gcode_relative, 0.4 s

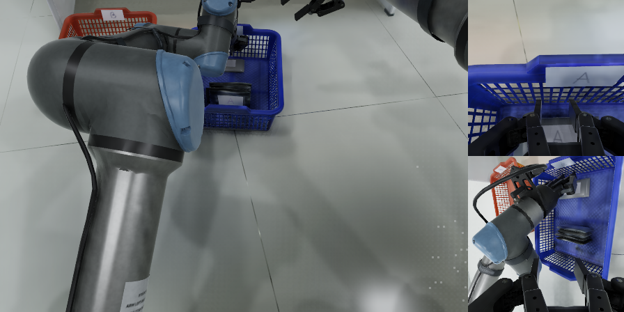R 723 -148 279, 4 71 -71, -4 -71 -71, 44. L 889 3 40, 54 -3 -84, -7 -100 0, 36. Camera 0 -3 703, 60 -2 -80, -1 -100 2

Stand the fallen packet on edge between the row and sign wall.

T1 G91 G1 X0.0 Y0.0 Z0.0 A0.0 B0.0 C0.0 S43.9
T2 G91 G1 X-5.0 Y0.4 Z-6.0 A0.0 B1.9 C0.0 S36.2
